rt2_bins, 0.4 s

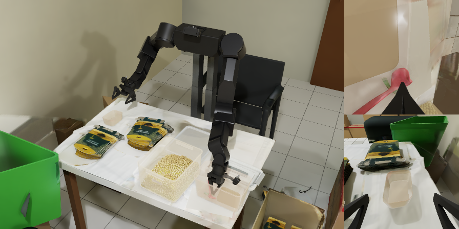R 240 -397 109, 95 -8 -32, -9 -100 0, 99. L 603 366 38, 45 1 -89, 89 -4 45, 0. Camera 1718 748 1263, -73 -39 -56, -47 88 0

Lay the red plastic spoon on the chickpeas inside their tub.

0 128 128 128 128 128 128 0 128 128 128 127 128 128 156
